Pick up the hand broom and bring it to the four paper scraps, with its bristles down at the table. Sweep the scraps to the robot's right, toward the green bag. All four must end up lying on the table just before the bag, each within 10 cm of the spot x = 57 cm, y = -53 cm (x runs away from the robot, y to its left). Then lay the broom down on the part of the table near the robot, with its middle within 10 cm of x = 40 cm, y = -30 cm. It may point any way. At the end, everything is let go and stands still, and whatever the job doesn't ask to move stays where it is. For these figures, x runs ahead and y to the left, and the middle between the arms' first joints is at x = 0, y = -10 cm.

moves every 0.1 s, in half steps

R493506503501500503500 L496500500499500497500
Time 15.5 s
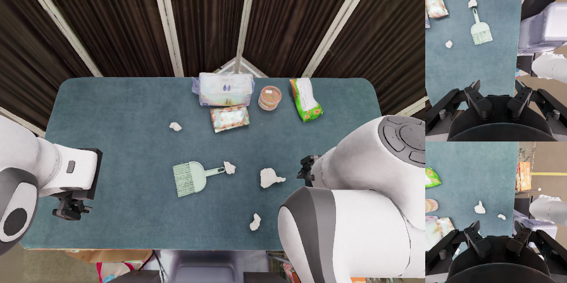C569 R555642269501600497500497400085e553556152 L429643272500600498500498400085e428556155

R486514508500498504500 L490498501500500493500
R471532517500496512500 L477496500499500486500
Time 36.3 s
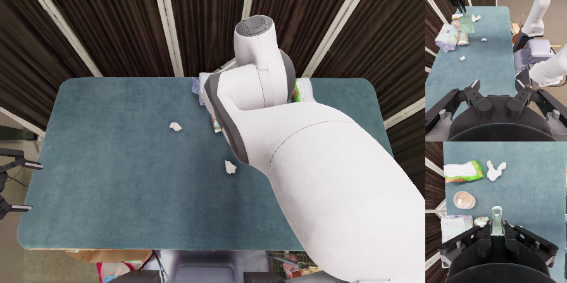C569 R536665339521598498496499400020e535560228 L400637272556583501501500400085e417552169

R417514518501530494490
R414516518501530494490
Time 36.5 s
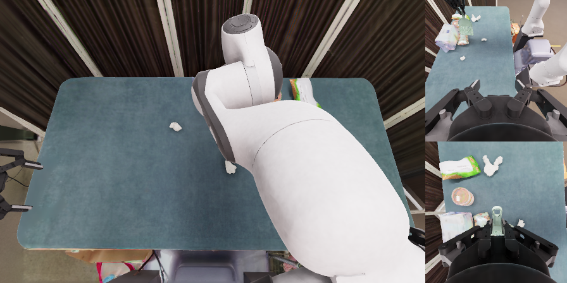C569 R530665339520598497489499401020e532561229 L400637272556583501501500400085e417552169

R419516519502530492490
R413516520502530492490
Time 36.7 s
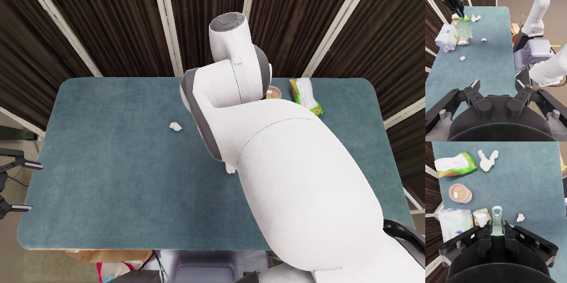C569 R525665339520598496485499401020e530563230 L400637272556583501501500400085e417552169

R410516521502530492490
R413516520502530492490e457540533
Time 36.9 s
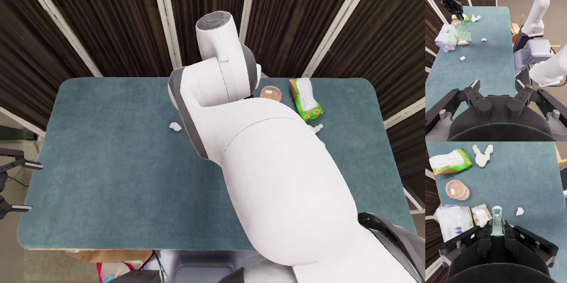C569 R516666339520598494477498403020e527565232 L400637272556583501501500400085e417552169

R412516522502530492490e457544533
R410516521502530492490
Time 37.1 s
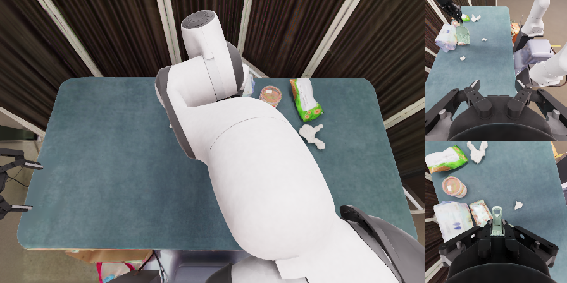C569 R511666339520598493472499404020e525567233 L400637272556583501501500400085e417552169

R417516522503530495490
R416518524503530495490
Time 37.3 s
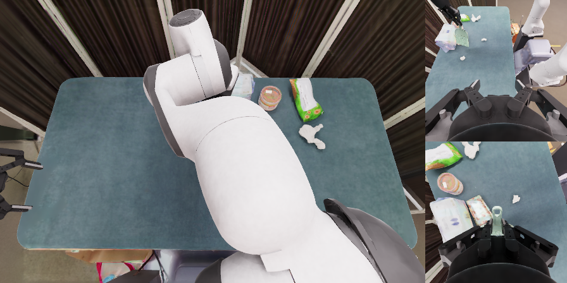C569 R502667339519598491465498406020e522570235 L400637272556583501501500400085e417552169

R413518525504532493490
R411518524502530492490
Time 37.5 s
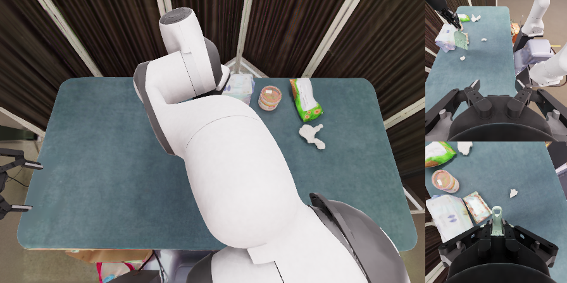C569 R496667340518598489459497409020e520572237 L400637272556583501501500400085e417552169

R407518523503530490490
R404518524503530490490
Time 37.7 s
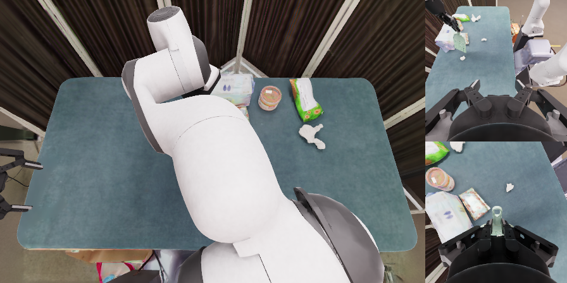C569 R491668340518598488454497411020e518575238 L400637272556583501501500400085e417552169

R405518527505530491490
R405518527505530491490
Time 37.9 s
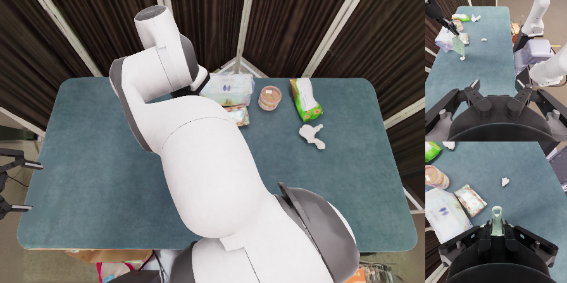C569 R482668340517598486447497415020e514580241 L400637272556583501501500400085e417552169

R404518528505530491490
R405518527505530491490
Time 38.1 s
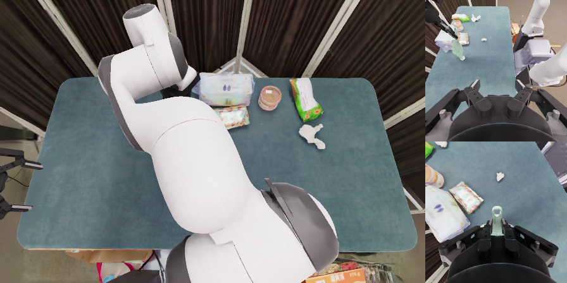C569 R475669341516597484442497419020e512585243 L400637272556583501501500400085e417552169

R416530527505526491490
R430542528505522491490
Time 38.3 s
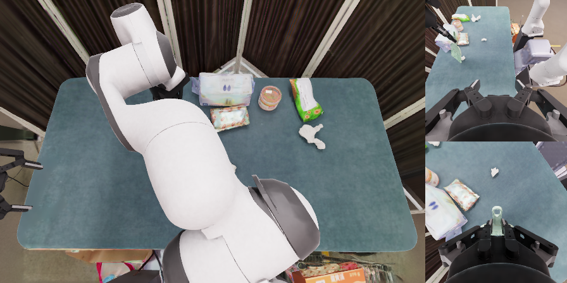C569 R468670341516597483438497422020e510590245 L400637272556583501501500400085e417552169

R456562527505518491490
R477576526504514493490
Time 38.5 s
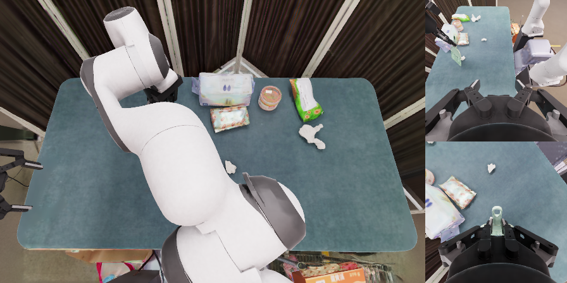C569 R464673342516597483436497423020e508595247 L400637272556583501501500400085e417552169

R498570520502510492490
R509558512501508491490
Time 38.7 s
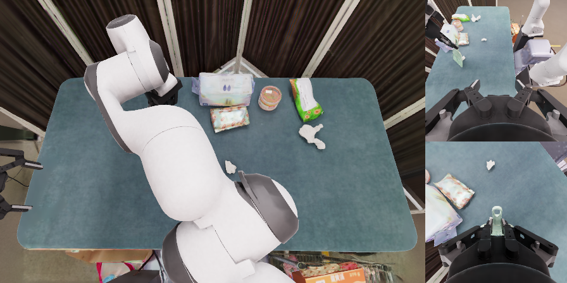C569 R464679342518597482435497424020e507598249 L400637272556583501501500400085e417552169

R519536500500508488490
R525518489498508487490
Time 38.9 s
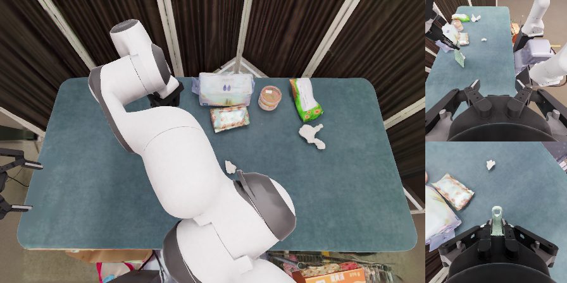C569 R465681342518596481435497424020e507600249 L400637272556583501501500400085e417552169

R544504470494506483490
R565496455491504476490
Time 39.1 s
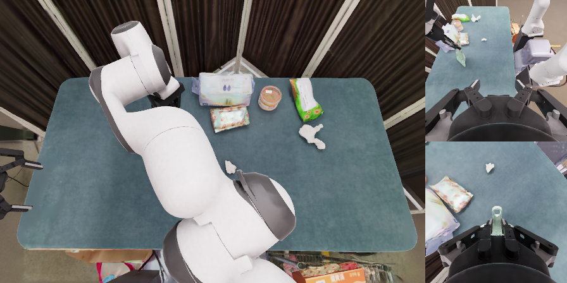C569 R467682339520595477434496425020e507600249 L400637272556583501501500400085e417552169

R575492449490502473490
R588488443494496475490
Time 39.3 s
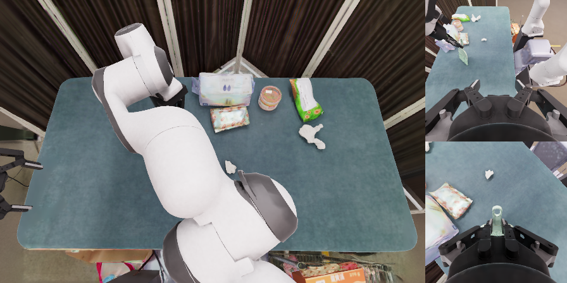C569 R470682337522594474434495425020e507599249 L400637272556583501501500400085e417552169

R594486437497490477490
R597488432500488481490
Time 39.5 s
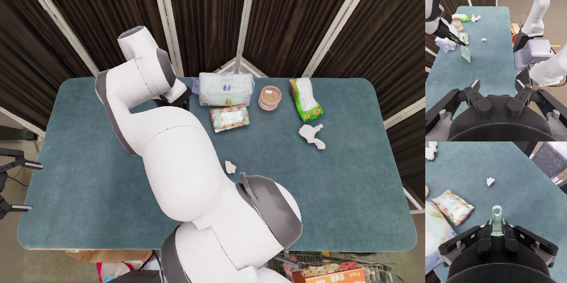C569 R476681332527592471435495424020e508594246 L400637272556583501501500400085e417552169

R600488431503484483490e521386431
R602490431504480486490
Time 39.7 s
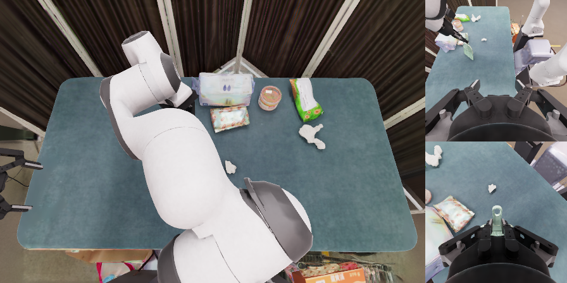C569 R480681329530591471437496423020e508589244 L400637272556583501501500400085e417552169

R598492433504478489490
R600496434503474490490
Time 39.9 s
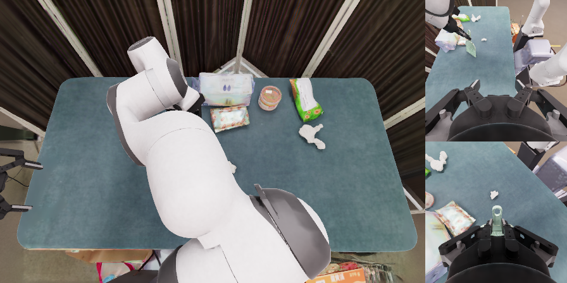C569 R488680324534590472441496419020e511581239 L400637272556583501501500400085e417552169

R601498437505470491490
R597498444505470491490
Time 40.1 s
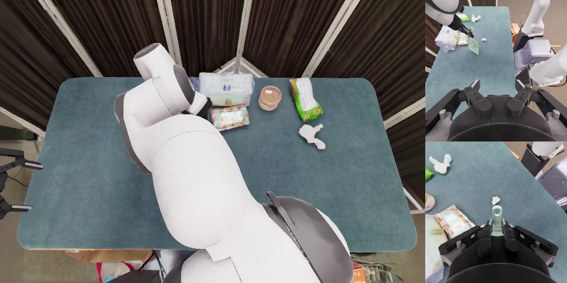C569 R494680321536589473446496416020e513576236 L400637272556583501501500400085e417552169

R599498448507466492490
R604498451507464492490
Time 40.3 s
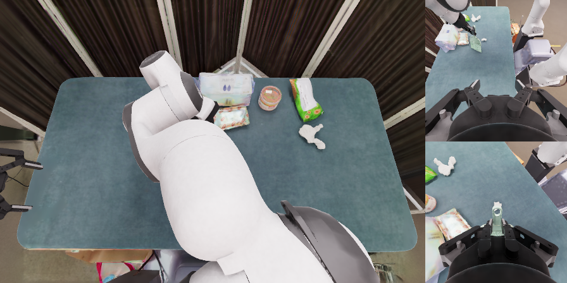C569 R501680317539589475453496412020e516572233 L400637272556583501501500400085e417552169

R601498456509464493490
R604498460508462495490
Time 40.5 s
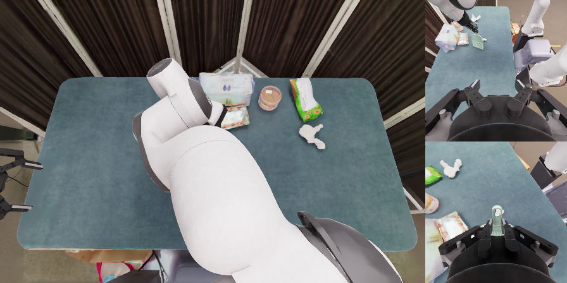C569 R507680315542588479460497408020e519567230 L400637272556583501501500400085e417552169

R604496462508460495490
R601496467508460498490
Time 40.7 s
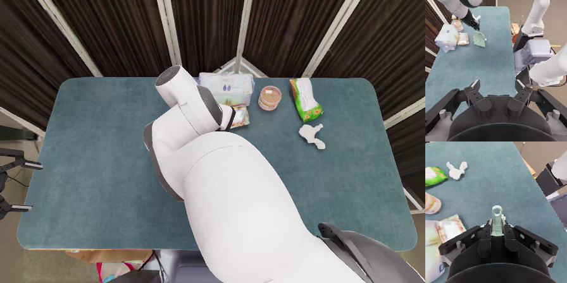C569 R514680313544588483468497405020e522564227 L400637272556583501501500400085e417552169

R599496471508458498490
R597496474507458500490
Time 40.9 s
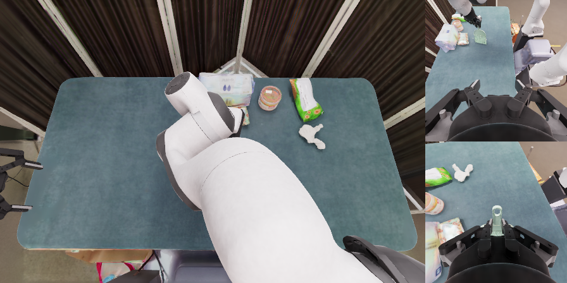C569 R522680312545588487477498403020e526561224 L400637272556583501501500400085e417552169

R598496480507456500490
R600498485506454501490
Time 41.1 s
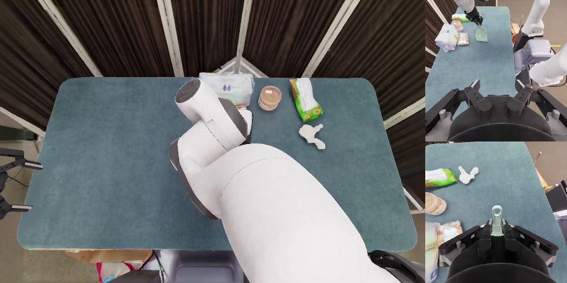C569 R529680311547588492487498401020e530558222 L400637272556583501501500400085e417552169

R596498488506456501490
R596500492506458501490
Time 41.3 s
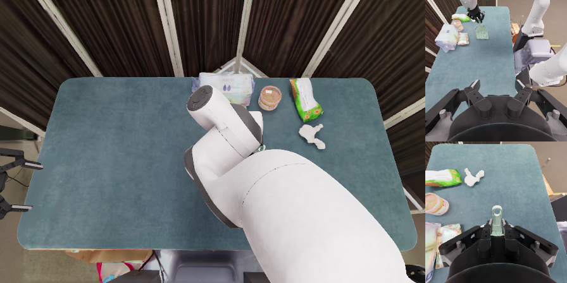C569 R536680311548588497497498400020e534556219 L400637272556583501501500400085e417552169

R597500498505458503490
R592500502505460503490
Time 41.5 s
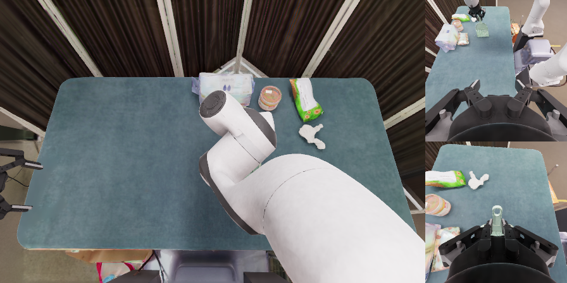C569 R542680311548588500504498400020e537555218 L400637272556583501501500400085e417552169

R591500508505462503490
R589498511505462503490
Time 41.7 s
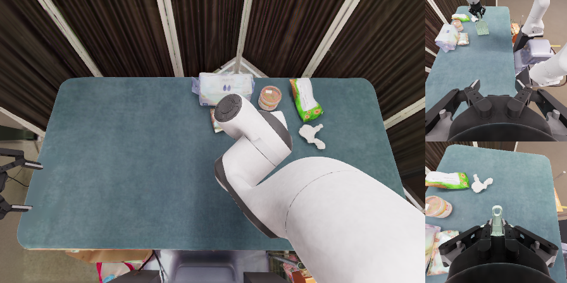C569 R551680312547588505514498401020e542553217 L400637272556583501501500400085e417551169

R585500514505464503490
R583500517505466503490
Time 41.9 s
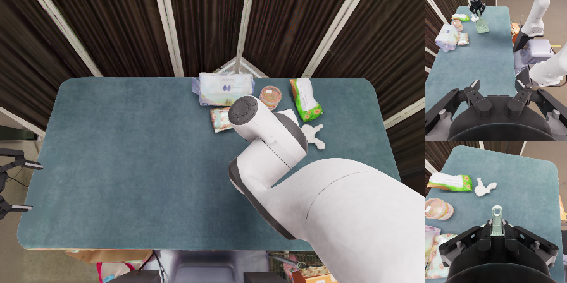C569 R556680314547588508520498402020e544553216 L400637272556583501501500400085e417551169

R579500520505468503490
R577502523503470502490
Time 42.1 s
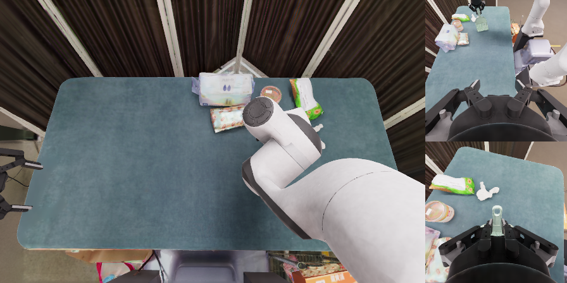C569 R565680316546588512528498404020e546553217 L400637272556583501501500400085e417551169

R576502525503472502490
R576502529503474502490
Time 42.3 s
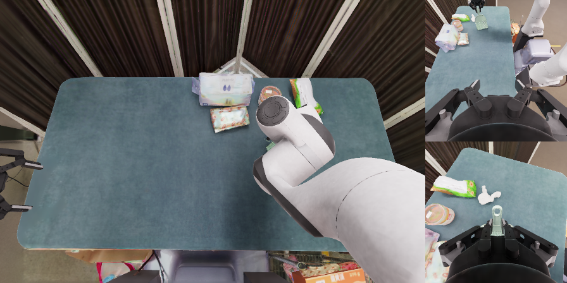C569 R569679317544589513532498405020e548552217 L400637272556583501501500400085e417551169

R575504534504474500490
R578508537504476500490
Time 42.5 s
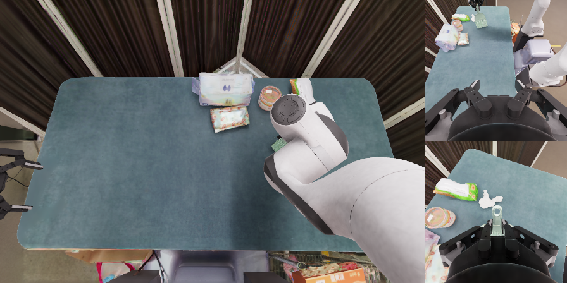C569 R577678320542589516538499407020e550552217 L400637272556583501501500400085e417551169

R577512542504478498490
R579514547502480497490
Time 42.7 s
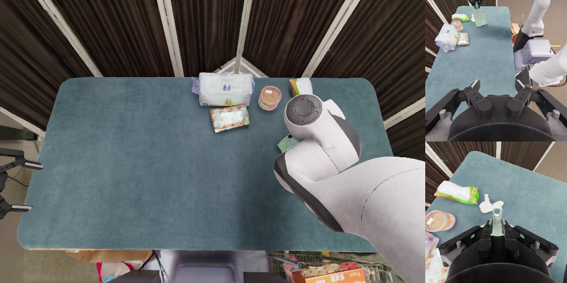C569 R583678322541589519542500409020e551553218 L400637272556583501501500400085e417551169

R577516554502482497490
R574516559502486497490
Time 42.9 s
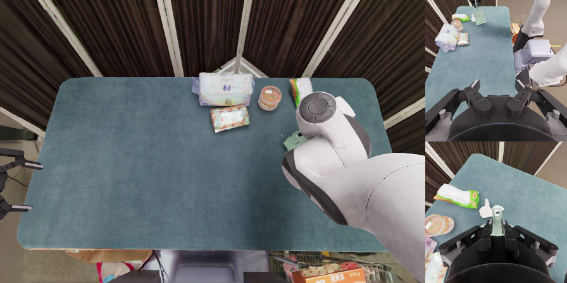C569 R588678324540589520545500411020e551553220 L400637272556583501501500400085e417551169

R570518558502488497490
R564518557502490497490e501530561
